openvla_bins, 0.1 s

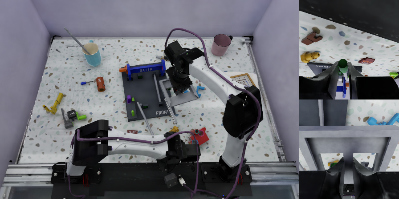R 123 -35 958, -5 25 97, 95 -29 13, 16. L 37 198 907, -8 28 96, -92 36 -18, 18. Camera 949, 0 -48 -88

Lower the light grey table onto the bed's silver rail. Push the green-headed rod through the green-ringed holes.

117 125 131 128 129 130 0 126 139 128 129 132 137 0
